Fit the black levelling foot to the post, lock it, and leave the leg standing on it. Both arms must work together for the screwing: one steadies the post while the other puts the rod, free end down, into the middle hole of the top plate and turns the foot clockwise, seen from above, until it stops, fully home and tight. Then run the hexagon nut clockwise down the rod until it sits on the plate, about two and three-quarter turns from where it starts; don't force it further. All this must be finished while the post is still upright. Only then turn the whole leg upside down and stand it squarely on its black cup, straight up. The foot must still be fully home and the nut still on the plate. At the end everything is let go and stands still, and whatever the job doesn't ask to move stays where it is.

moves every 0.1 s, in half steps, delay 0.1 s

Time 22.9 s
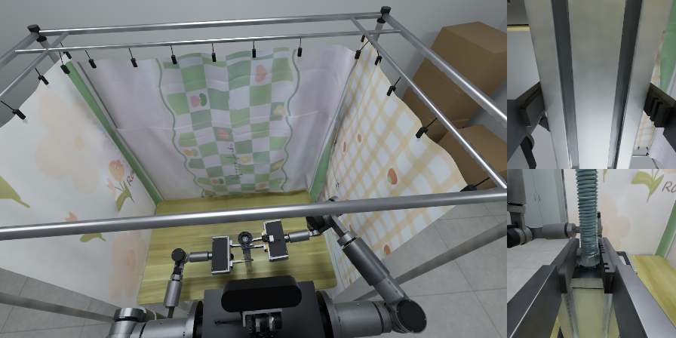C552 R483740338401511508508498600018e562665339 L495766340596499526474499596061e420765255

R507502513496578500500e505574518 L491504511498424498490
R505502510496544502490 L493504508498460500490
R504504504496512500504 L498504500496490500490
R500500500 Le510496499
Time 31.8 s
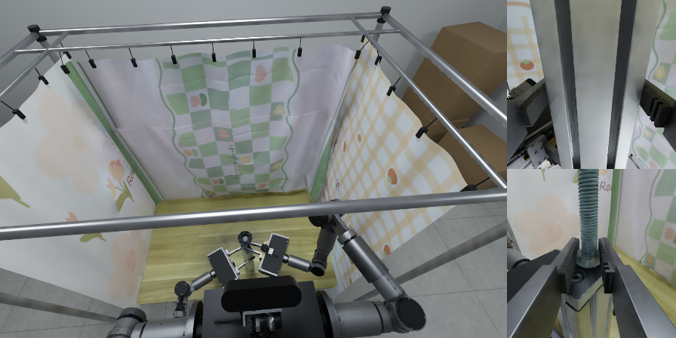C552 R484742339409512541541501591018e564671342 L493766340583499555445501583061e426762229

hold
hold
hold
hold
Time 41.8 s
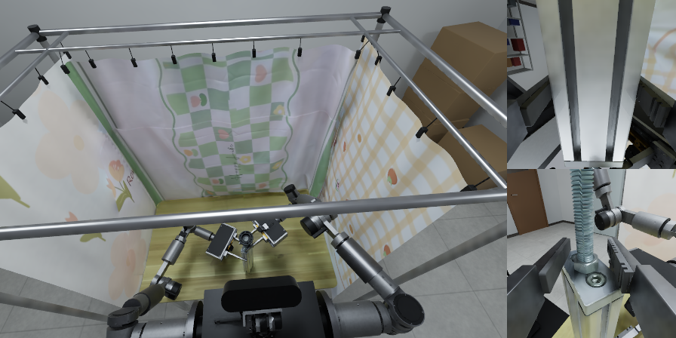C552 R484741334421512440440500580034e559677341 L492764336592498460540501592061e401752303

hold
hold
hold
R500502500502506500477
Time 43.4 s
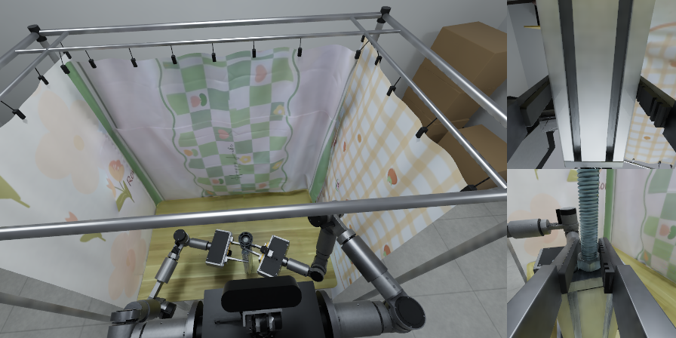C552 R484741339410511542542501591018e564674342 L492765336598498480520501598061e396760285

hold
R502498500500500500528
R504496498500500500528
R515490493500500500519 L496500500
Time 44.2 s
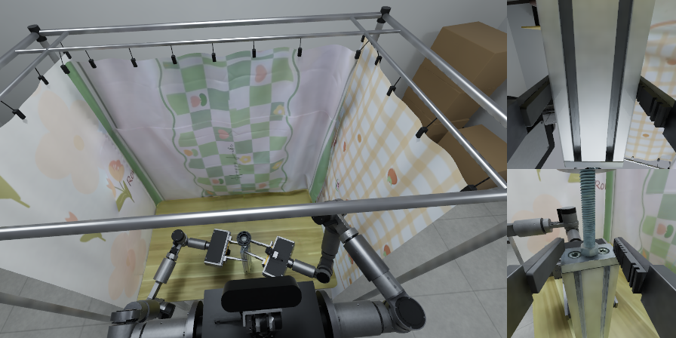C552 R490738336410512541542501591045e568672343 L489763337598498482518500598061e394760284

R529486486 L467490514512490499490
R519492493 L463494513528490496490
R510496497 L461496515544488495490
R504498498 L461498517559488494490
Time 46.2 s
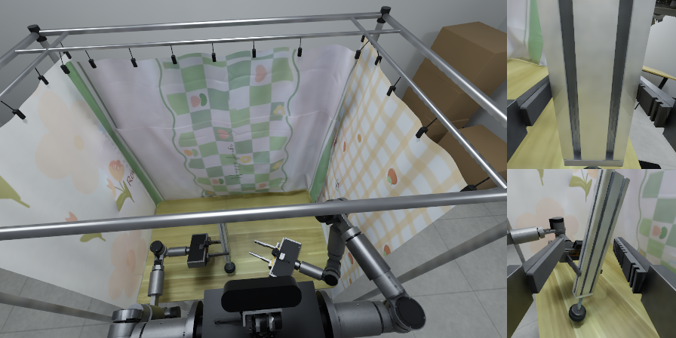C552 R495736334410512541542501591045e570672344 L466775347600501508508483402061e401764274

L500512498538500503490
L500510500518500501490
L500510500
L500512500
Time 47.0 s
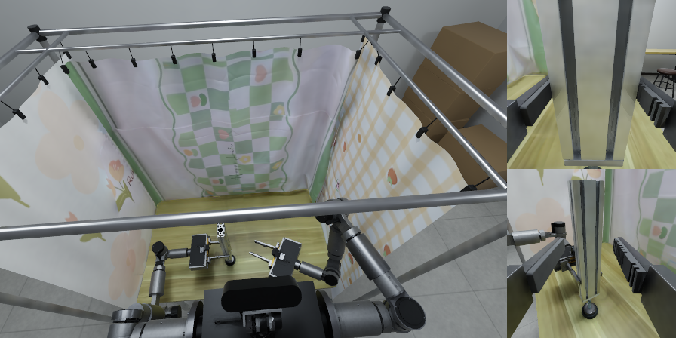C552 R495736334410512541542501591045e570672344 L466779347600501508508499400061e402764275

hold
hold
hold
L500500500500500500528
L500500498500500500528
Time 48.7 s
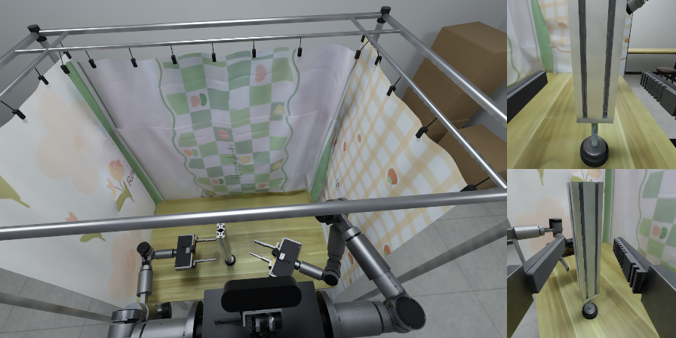C552 R495736334410512541542501591045e570672344 L450778346600501509509500400087e392762276

hold
hold
hold
hold
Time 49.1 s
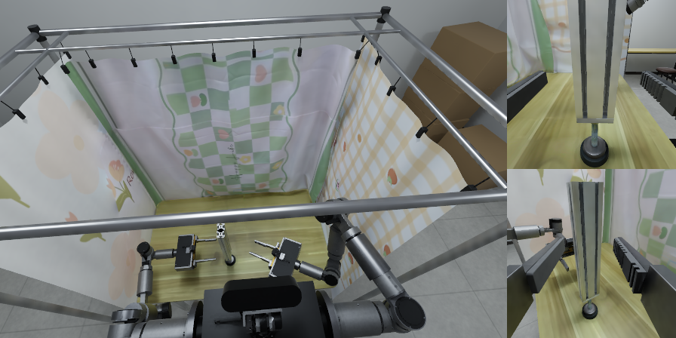C552 R495736334410512541542501591045e570672344 L450778346600501509509500400087e392762276

hold
hold
hold
hold
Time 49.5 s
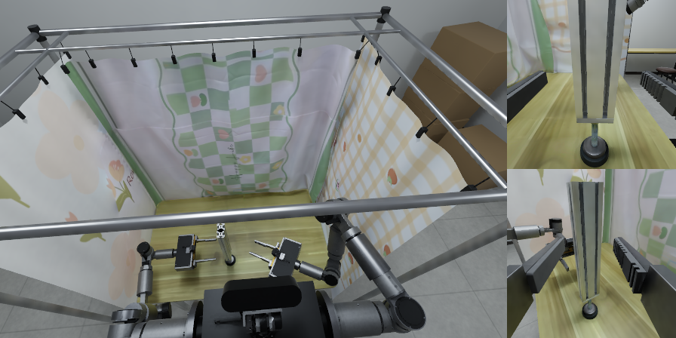C552 R495736334410512541542501591045e570672344 L450778346600501509509500400087e392762276

hold
hold
hold
hold
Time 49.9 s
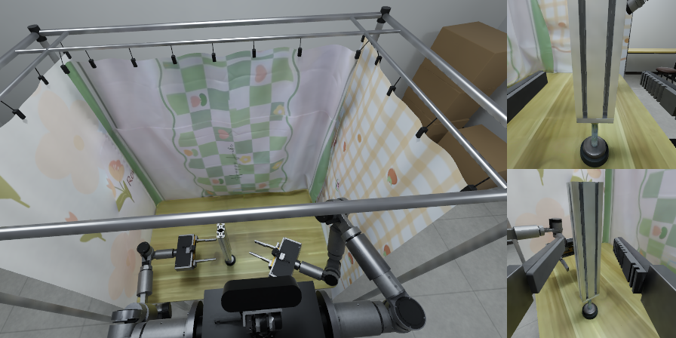C552 R495736334410512541542501591045e570672344 L450778346600501509509500400088e392762276

done
